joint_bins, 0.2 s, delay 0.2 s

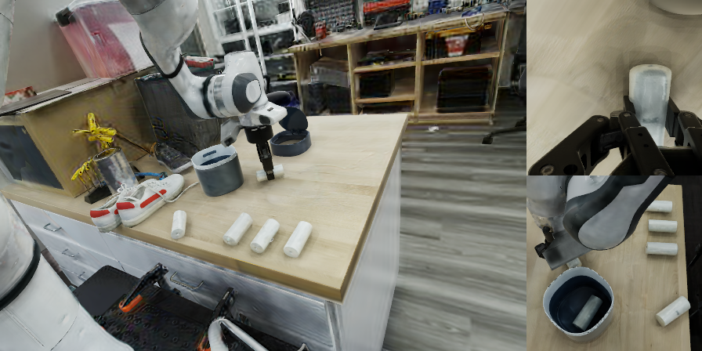R joints -4 35 6 -113 -8 148 60, 615 22 17, 0 0 -100, 81 59 0, 30. Camera -21 -418 433, 71 52 -48, 48 -85 -22

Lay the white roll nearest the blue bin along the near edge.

121 104 137 95 129 137 89 0
